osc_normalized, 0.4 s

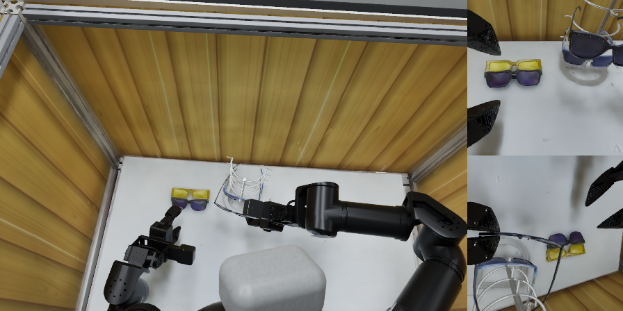R 382 0 146, 26 47 -84, 97 -16 20, 4. L 382 231 105, 64 -28 -72, -72 10 -68, 64. Camera 41 60 1270, 45 -1 -89, 2 -100 1

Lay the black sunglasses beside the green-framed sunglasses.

[-0.106, 0.060, 0.035, 0.028, 0.020, -0.018, 1.00, -0.081, -0.056, 0.101, -0.021, -0.119, -0.079, -0.51]
